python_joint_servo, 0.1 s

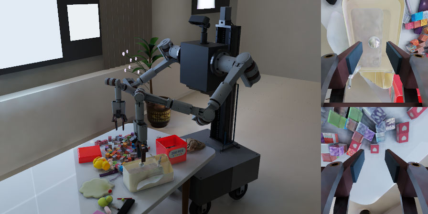R joints 146 -74 -126 -78 43 117 -20, 498 -239 72, 0 0 -100, 80 -60 0, 37. L joints -141 -83 129 -69 -35 107 -28, 648 297 149, -1 0 -100, -11 -99 0, 43. Camera 1330 1483 915, -52 -78 -34, -83 56 0
right.servo_j([2.542, -1.296, -2.191, -1.363, 0.743, 2.048, -0.351])
right.gripper.move(0.037)
left.servo_j([-2.464, -1.457, 2.256, -1.205, -0.616, 1.876, -0.493])
left.gripper.move(0.043)

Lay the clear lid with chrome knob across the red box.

right.gripper.move(0.038)
left.servo_j([-2.442, -1.451, 2.254, -1.205, -0.612, 1.851, -0.494])
left.gripper.move(0.044)
